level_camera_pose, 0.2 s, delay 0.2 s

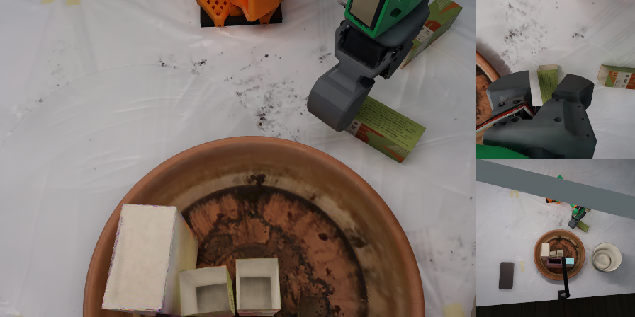R 114 309 225, 0 100 -1, 68 1 74, 47. Camera 359, -2 91 42, 100 3 0
R529577306500600499568501574047

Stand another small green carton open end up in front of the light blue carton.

R527583305500600499566501575048
